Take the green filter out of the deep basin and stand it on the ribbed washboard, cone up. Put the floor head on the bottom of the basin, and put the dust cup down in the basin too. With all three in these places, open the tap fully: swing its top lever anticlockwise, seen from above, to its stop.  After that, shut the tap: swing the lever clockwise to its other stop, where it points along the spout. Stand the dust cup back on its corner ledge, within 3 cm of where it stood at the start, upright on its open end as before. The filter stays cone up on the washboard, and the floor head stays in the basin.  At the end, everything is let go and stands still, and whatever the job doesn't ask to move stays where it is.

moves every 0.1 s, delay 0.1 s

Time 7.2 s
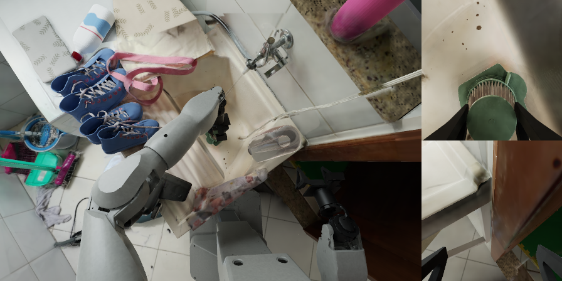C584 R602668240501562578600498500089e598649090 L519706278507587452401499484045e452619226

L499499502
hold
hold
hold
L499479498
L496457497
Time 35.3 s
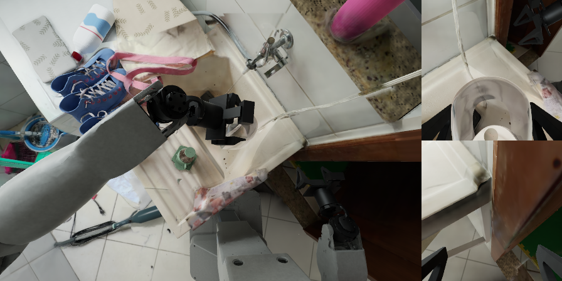C584 R602668240501562578600498500089e598649090 L529618270580559490487501401074e403585205

L502536499498510500490
L503538499499510500490e515522508
L503538499499508500490e514524506
L504538499498506499490
L502540497497505500490
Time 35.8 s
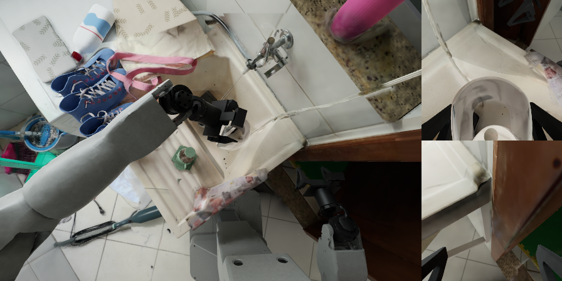C584 R602668240501562578600498500089e598649090 L529636270577559477471501404074e408593209

L502539497498503500490
L502537499
L503536499
L502538498
L502539498e511523497
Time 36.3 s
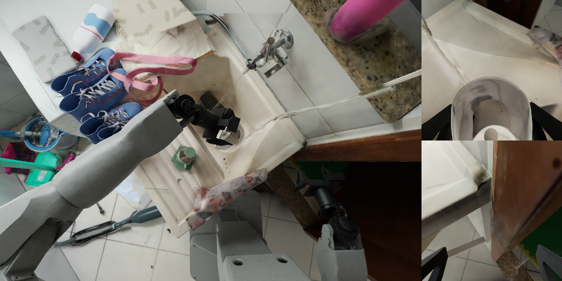C584 R602668240501562578600498500089e598649090 L529655270576559473467500406074e412600209

L502539498e511524496
L504535497
L503532495
L503525496
L503517500
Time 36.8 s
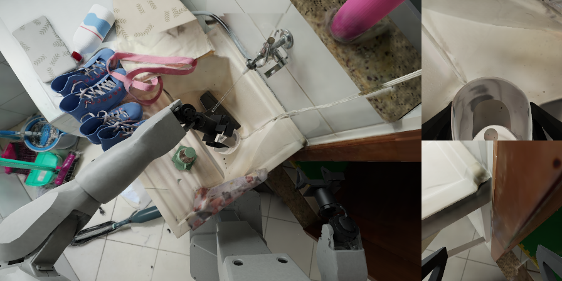C584 R602668240501562578600498500089e598649090 L528672269576559472466499406074e416608208

L503512500
L503511498
L503511498
L503510498
L502510498
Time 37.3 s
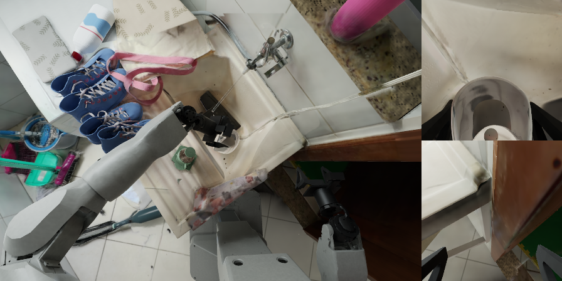C584 R602668240501562578600498500089e598649090 L529677269576559473467500406074e418610208

L502509498
L502510498
L503508498
L503506498
L502504499
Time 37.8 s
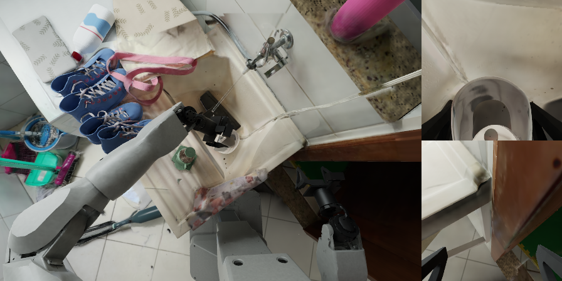C584 R602668240501562578600498500089e598649090 L529679270576558472466500406074e419611208

L502504499
L502504499
L502504499
L502503499
L501503499
L500503499
L500502499
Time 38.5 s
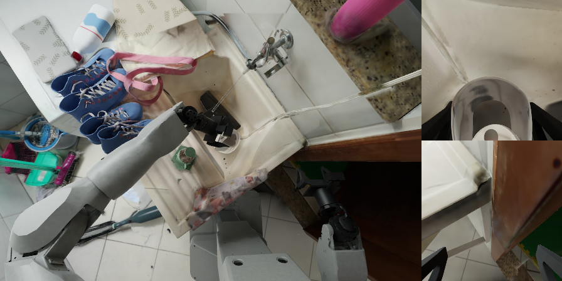C584 R602668240501562578600498500089e598649090 L530679270577558473467500406074e419611209

L500502499
L500502499
L500502499
L500502499
L499502499500500500517
L499502499500500500517
L499501498499501501514
L499498498
L500496502
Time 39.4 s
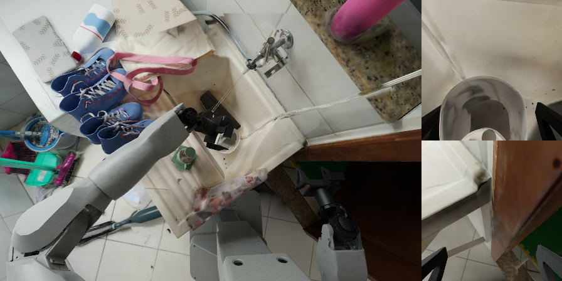C584 R602668240501562578600498500089e598649090 L530681269577558472467499406089e419612208

L499497502
L499498501
L491481504
L482464507
L480454511504502501500
L481454515508503503500
L491458511512507505491
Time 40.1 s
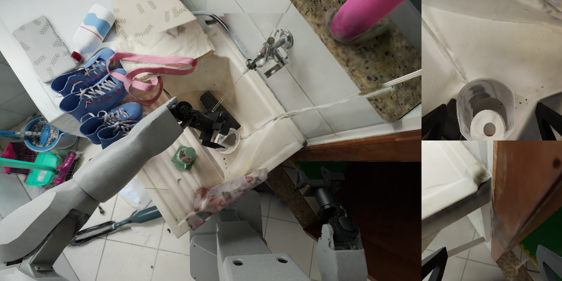C584 R602668240501562578600498500089e598649090 L525668271575560471464500407089e415606208

L498460507515510506491e495483506
L501459507516511507488e498484507
L501460507515511506494
L499462507515511507491
L498461508516510507494
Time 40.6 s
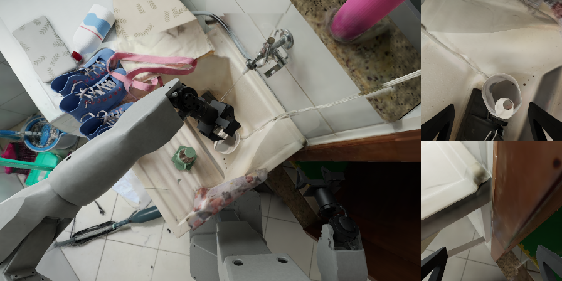C584 R602668240501562578600498500089e598649090 L523650274562575476447517417072e413597212

L499460508516511507490
L499460507515511506493
L500460508516511506490
L501460508516511507494e503485508
L502461509516511507490e505486510
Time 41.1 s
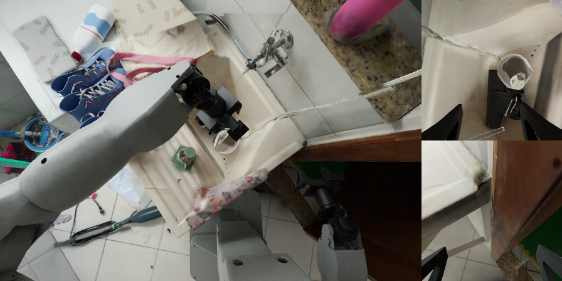C584 R602668240501562578600498500089e598649090 L522631278547587487429528435056e413586216

L505463508515511506494
L506467508515512507490
L507467511515512507494
L509468514515511506492
L512468516515511506500
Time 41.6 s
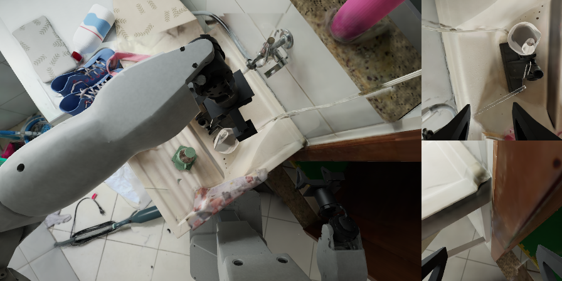C584 R602668240501562578600498500089e598649090 L523614284534594503415532459041e416578222

L513470519516511507494
L515471520516512507500
L517474522515512507494
L517477525515511507500
L519478526515511507494
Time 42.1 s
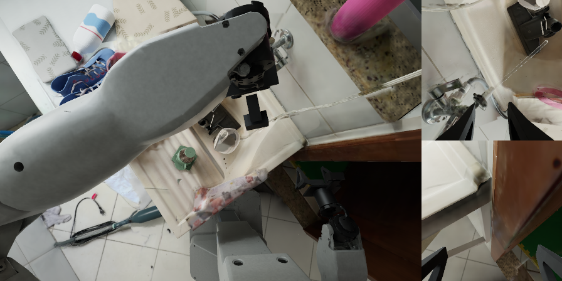C584 R602668240501562578600498500089e598649090 L529601294524594523405528486031e423571229

L520478525514511507500
L520478526515511506494
L520478526515511506500
L512487514508506504500
L506496504502502501500
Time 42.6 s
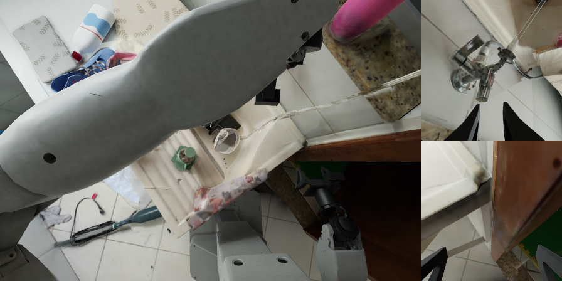C584 R602668240501562578600498500089e598649090 L537591307519589543402516509023e432565236

hold
hold
hold
L500514501
L502526503500501501500
L501532502
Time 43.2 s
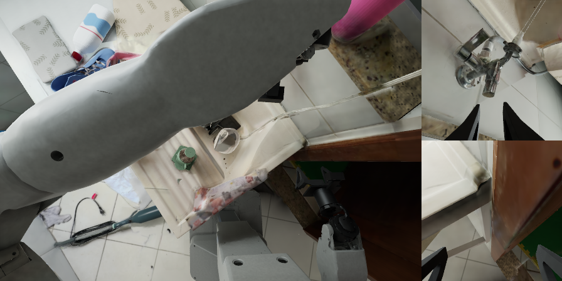C584 R602668240501562578600498500089e598649090 L538591308519588544402516511023e433565237

L503534499
L505524499499498499500
L508516499499496497500
L515508499498491495500
L520503499497487494500
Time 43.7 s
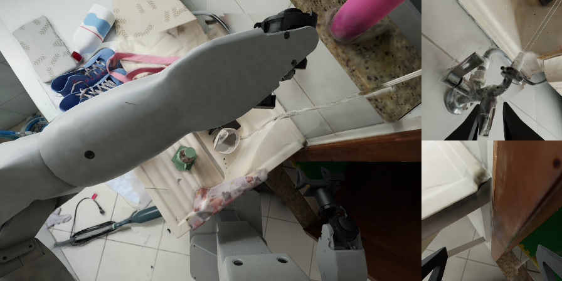C584 R602668240501562578600498500089e598649090 L540603309518588544402517506023e434571237

L516501498497492496500
L516499500498494495500e513509505
L515498503498492494500e514510505
L515500503498491495500
L513501500498496497500
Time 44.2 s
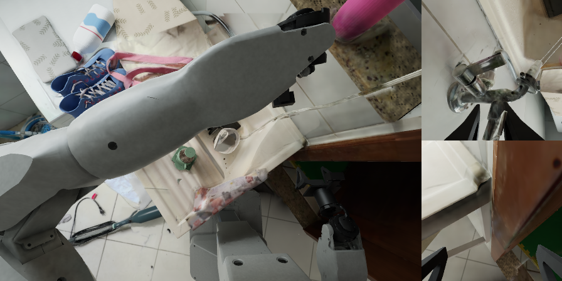C584 R602668240501562578600498500089e598649090 L545604310517588544404525488023e440575239

L511500500499497497500
L510499502499496496500
L511499503498495496500
L512498503498495496500
L513498504499495496500
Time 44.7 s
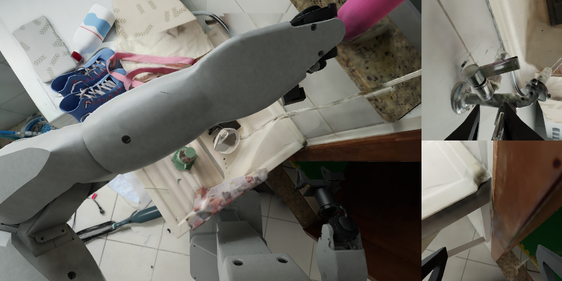C584 R602668240501562578600498500089e598649090 L548605311517589543407528478023e443576240

L511498502500497497500
L508498501
L507497500
L507497500
L507497500
L507497500
L507497500
L507497500
L507497500
L500498495502508501500
L492498489504515504500
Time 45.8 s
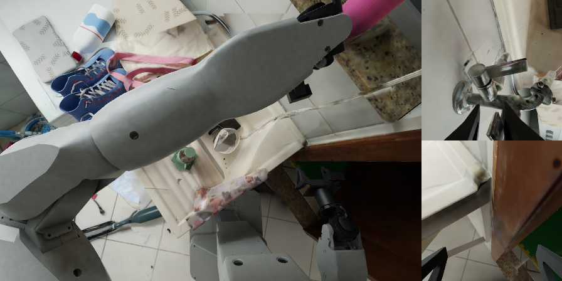C584 R602668240501562578600498500089e598649090 L549605312516589542407528475023e444576241

L485498489504518506500
L476498493504516508500
L472498501504515509500
L469498505505514510500
L470499510505514509500
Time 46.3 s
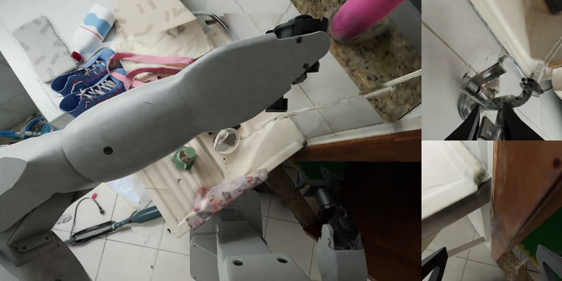C584 R602668240501562578600498500089e598649090 L545605307521588541402520508023e437574238

L470500513505514509500
L473500516504512509500
L477499517504509508500
L482499515504507507500
L486499511503503505500
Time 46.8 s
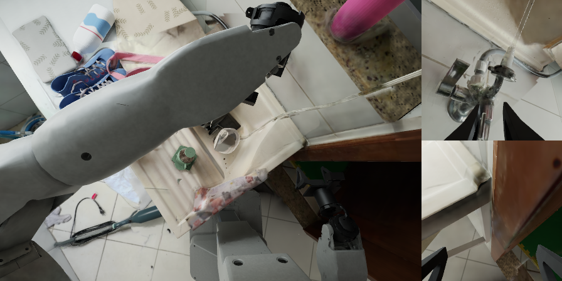C584 R602668240501562578600498500089e598649090 L537605311522589541406507534023e431571235

L486499512502502504500e495483499
L487499513503503504500e495478499
L486494515504503505500
L487492515504503504500
L487495515504503504500
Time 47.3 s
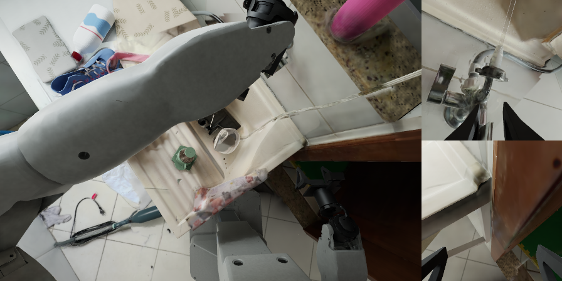C584 R602668240501562578600498500089e598649090 L534606313521589540410502544023e431566235

L488496514503502504500e497479499
L489496512503500503500e497479499
L490492511503498503500
L492491509503498502500
L492493509503498501500
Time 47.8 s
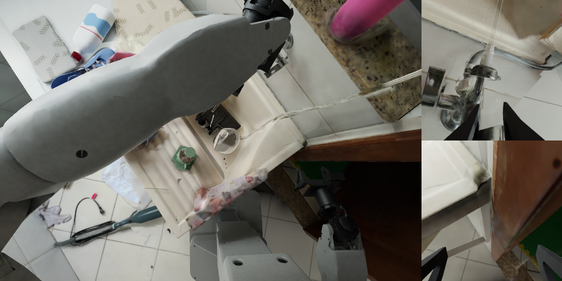C584 R602668240501562578600498500089e598649090 L533607315521589539412499548023e430562235

L492494509503498501500
L492494509503497501500
L493494508503497501500
L493494508503498501500
L492489500502493499500
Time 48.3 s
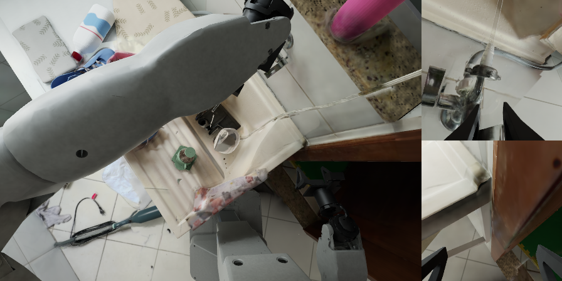C584 R602668240501562578600498500089e598649090 L533606315521589539412499548023e430561235

L490483492501488497500
L483478486498490497500
L479477484496494497500
L481488482492491496513
L485499480488488495513
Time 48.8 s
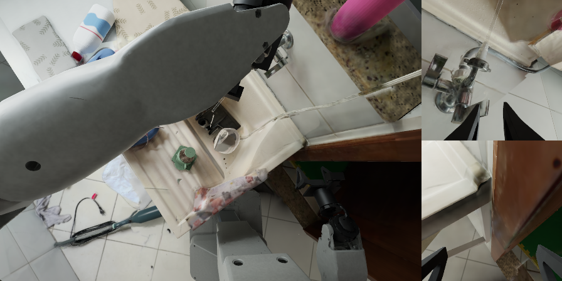C584 R602668240501562578600498500089e598649090 L526598310518590540406504533025e425557231

L491506477486488494518
L491510476486488495511
L492514475486488494516
L493516477486488494511e490515493
L494518478486488494513e492520495
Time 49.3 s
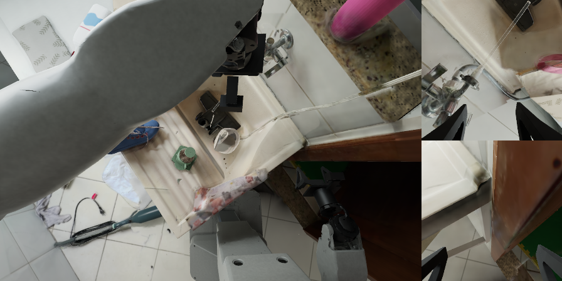C584 R602668240501562578600498500089e598649090 L520599301519595525402518506051e420556228

L498524479485488494508
L499527480484488494507
L500522483485487494500
L500520485486487494506
L500520486486487494505
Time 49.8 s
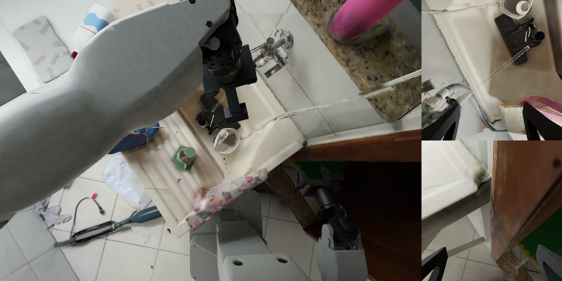C584 R602668240501562578600498500089e598649090 L519607293525596508406526477064e417562226

L501523486485487494506e496521496
L501525485485487494500e496523495
L502527484485487493506
L502527484486487494500
L502526486486487494506
